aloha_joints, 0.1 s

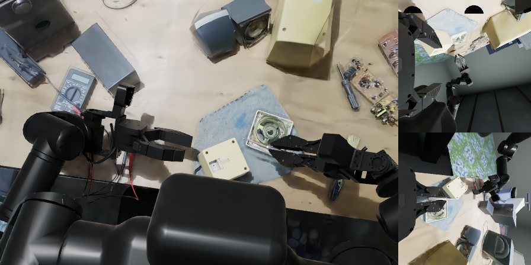R joints 44 -58 -16 -145 -21 31 50, 250 -145 112, 11 71 -70, 98 -19 -4, 11. L joints 17 34 -2 -116 58 63 -62, 217 42 148, -9 -99 4, -41 8 91, 107. Camera 97 16 1103, 17 2 -99, 14 -99 0
[0.295, 0.586, -0.031, -2.032, 1.017, 1.096, -1.078, 0.99, 0.776, -1.008, -0.288, -2.528, -0.371, 0.543, 0.871, 0.10]

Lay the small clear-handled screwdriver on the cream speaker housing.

[0.295, 0.586, -0.031, -2.032, 1.017, 1.096, -1.078, 1.00, 0.604, -1.106, -0.104, -2.466, -0.360, 0.449, 0.918, 0.00]
